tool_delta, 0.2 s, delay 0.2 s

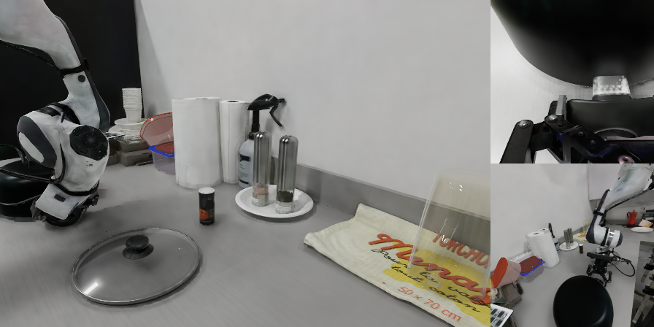R -470 388 727, -53 70 47, 72 8 69, 84. Camera 399, 1 31 95, 100 -2 0

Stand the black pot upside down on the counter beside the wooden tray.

R500501500500500500464
